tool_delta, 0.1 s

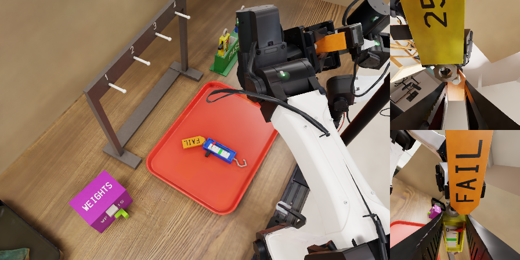R 214 429 432, -80 -22 -56, -29 -68 68, 36. L 239 386 416, 80 20 57, -30 -69 66, 29. Camera 794, 0 86 51, 100 0 0

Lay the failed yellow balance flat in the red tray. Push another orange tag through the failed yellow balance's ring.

R500500500500500500489 L515490500501500496489
